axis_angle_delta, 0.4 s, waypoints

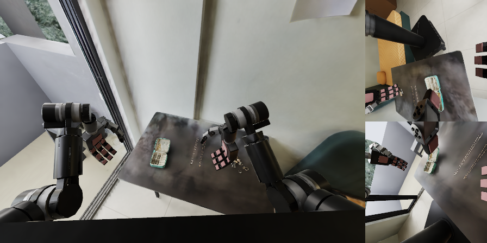R 564 -133 231, 79 36 -50, -54 1 -84, 117, tips -38 84 167, 68 210 227, 65 238 202, 63 257 170. L 594 321 222, 64 -51 -58, 50 -30 81, 117, tips -34 -91 164, 54 -218 212, 48 -244 186, 47 -262 154. Base. Camera 104 1 924, 68 -3 -73, -3 -100 1

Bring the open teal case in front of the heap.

right position: -0.1 1.7 -0.1; rotation: 0.87 0.16 -0.47 4.6; thumb: 0.1 0.0 0.0; index: 0.1 0.0 0.0; middle: 0.1 0.0 0.0; ring: 0.0 0.0 0.0
left position: -0.1 -0.9 -0.1; rotation: -0.81 0.39 0.44 4.1; gripper: 11.7; thumb: 0.0 0.0 0.0; index: 0.1 0.0 0.0; middle: 0.0 0.0 0.0; ring: 0.0 0.0 0.0
base: 0.0 0.0 0.0
